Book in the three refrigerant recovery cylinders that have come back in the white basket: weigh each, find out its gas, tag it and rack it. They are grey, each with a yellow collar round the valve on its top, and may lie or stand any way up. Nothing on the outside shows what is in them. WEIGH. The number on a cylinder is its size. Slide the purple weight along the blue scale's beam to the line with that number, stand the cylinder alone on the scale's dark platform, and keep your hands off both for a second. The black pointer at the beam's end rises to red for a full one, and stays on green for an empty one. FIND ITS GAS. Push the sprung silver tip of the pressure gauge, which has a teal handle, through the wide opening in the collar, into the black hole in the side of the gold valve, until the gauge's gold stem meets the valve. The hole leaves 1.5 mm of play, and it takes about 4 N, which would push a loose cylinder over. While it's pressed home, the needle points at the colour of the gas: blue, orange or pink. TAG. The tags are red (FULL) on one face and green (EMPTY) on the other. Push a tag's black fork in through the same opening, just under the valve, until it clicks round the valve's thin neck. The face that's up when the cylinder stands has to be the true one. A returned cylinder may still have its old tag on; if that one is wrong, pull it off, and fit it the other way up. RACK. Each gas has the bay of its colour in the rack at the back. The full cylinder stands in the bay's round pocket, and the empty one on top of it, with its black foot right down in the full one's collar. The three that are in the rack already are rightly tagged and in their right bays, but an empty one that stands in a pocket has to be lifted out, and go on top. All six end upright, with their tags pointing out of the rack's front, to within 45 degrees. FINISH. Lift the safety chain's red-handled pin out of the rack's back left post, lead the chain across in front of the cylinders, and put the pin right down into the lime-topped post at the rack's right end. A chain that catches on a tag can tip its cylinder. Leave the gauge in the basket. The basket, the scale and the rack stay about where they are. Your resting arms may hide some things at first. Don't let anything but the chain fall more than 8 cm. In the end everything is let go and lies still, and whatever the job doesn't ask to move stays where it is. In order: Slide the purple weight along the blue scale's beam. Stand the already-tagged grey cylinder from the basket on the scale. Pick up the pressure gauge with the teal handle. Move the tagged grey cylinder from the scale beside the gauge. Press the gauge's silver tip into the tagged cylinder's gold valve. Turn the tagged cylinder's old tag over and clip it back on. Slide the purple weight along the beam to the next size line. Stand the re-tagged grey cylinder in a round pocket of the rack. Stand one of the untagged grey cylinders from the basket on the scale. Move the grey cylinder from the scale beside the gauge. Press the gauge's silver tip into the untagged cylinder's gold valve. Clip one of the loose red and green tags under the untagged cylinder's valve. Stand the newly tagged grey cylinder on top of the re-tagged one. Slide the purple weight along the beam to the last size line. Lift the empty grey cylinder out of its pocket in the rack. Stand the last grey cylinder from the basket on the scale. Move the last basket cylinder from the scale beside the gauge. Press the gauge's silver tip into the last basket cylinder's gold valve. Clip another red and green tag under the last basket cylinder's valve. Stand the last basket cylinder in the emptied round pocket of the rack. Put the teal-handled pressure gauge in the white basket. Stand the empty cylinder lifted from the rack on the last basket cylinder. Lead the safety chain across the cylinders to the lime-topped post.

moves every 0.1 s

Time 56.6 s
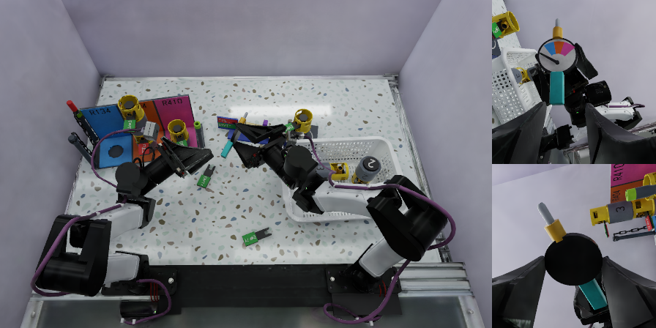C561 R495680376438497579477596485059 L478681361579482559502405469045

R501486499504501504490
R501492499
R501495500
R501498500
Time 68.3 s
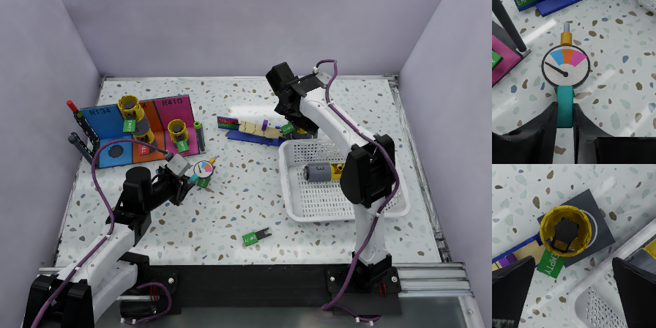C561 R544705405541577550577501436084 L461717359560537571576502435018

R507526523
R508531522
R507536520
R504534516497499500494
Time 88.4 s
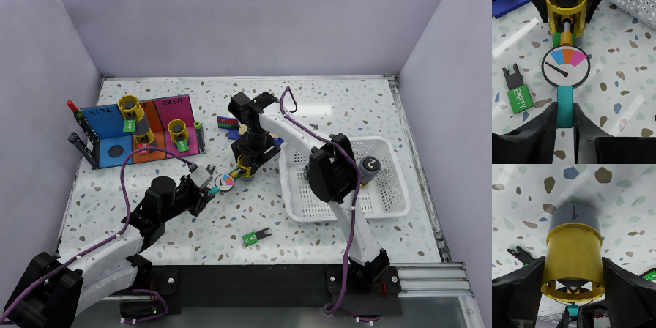C561 R501727376498600501568501427056 L476722352567539563569500427018

hold
hold
hold
hold
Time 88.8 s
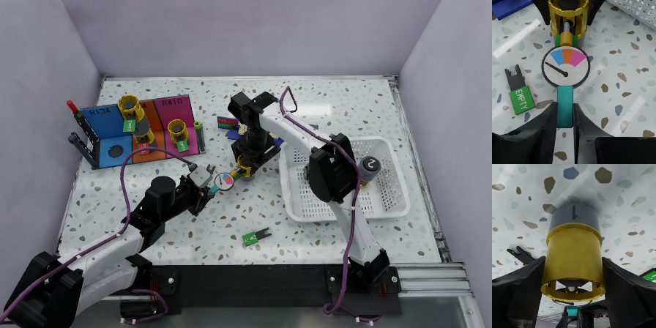C561 R501727376498600501568501427056 L476721352567538564569500428018

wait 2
L501500501
L501500501499501500490
L502500502
L503498502
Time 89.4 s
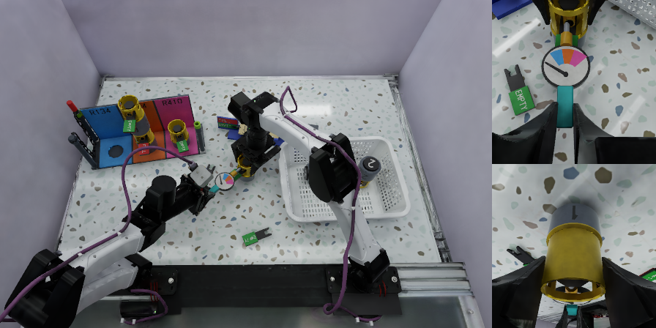C561 R501727376498600501568501427056 L476722353566539564569500428018

L505498500499502500490
L504498500
L503498500
L501498501
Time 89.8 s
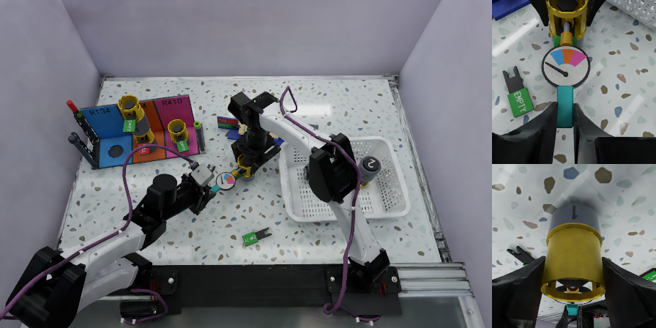C561 R501727376498600501568501427056 L477721353567539563569500427018

hold
hold
hold
hold
hold
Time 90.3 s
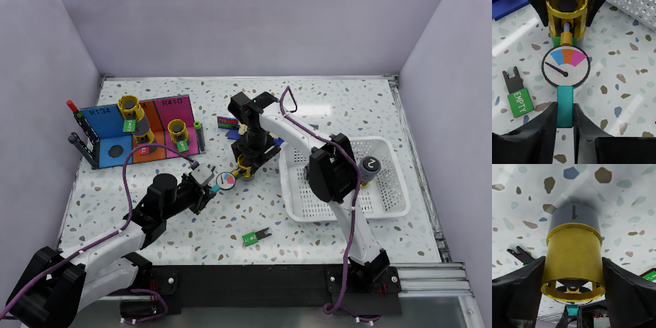C561 R501727376499600501568501427056 L477721353567540563569500427018

hold
L502500501
L503500503499500501490
L505500505
L505499507499500501490
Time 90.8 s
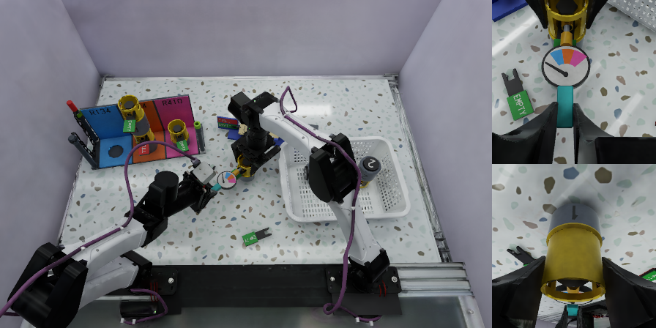C561 R501727376499600501568501427056 L478721354567541562568499427018

L506499507
L506500507
L505500506
L506500506
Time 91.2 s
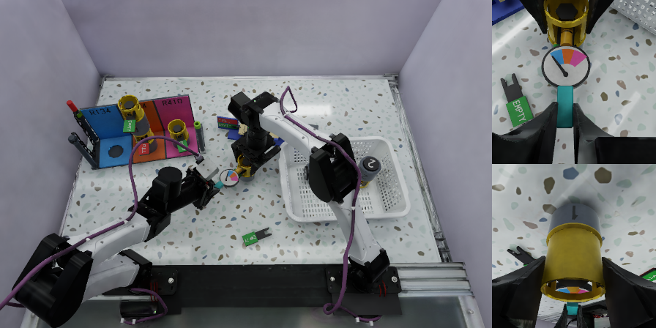C561 R501727376499600500568501427056 L479721356567542561568499426018

L507500506
L507500506
R498500499 L505500505
R496500498 L503499503
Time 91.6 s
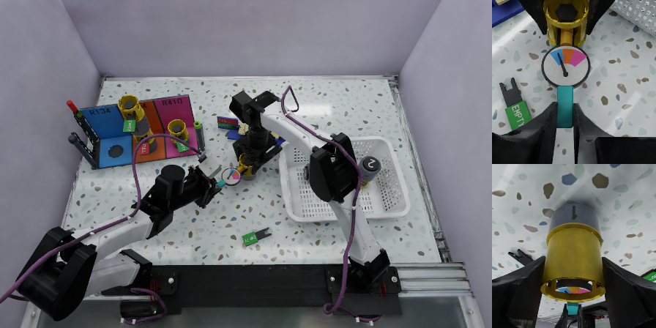C561 R502728377499600501567501426056 L481721357568542561567499426018

R496500497 L502499502
R496500498 L502499502
R496500498 L502499502
R496500498 L502499502
R496500498 L502499502
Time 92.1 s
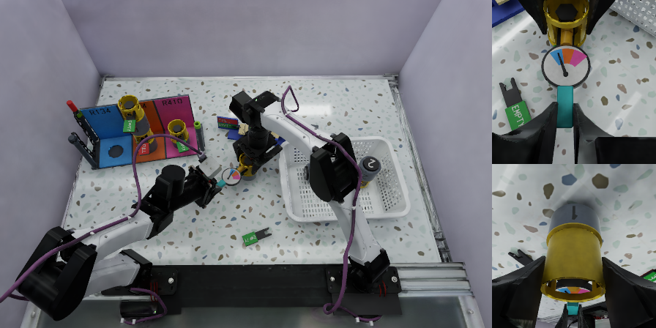C561 R503727377500600501567501426056 L481721357567542561567499426018

R496500498 L502499502
R496500498 L502499502
R496500498 L502499502
R496500498 L502499502
R496500498 L502499502
R496500498 L502499502
R496500498 L503499504
R496500498 L505499505
R496500498 L505498505
R495500497 L504497505
R495500497 L503496504
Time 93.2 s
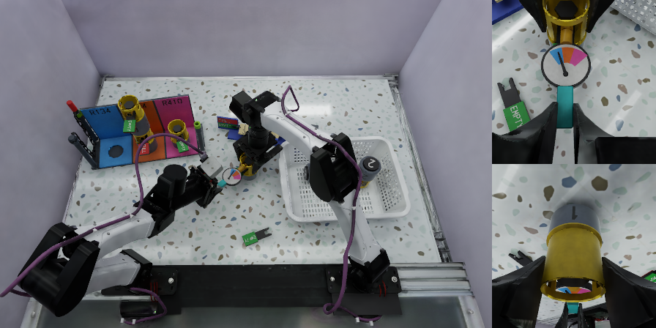C561 R503727377500600502567501426056 L481722357567543560568498426018

R495500497 L503495504
R495500497 L503495504
R495500496 L503495504
R495500497 L503495504
R495500497 L503495504
R495500497 L503495504
R495500496 L503495504
R495500496 L503495504
R495500497 L503495504
R495500497 L503495504
R495500497 L492495495
R495500496 L482495485
R495500497 L474494477
R495500497 L470494470
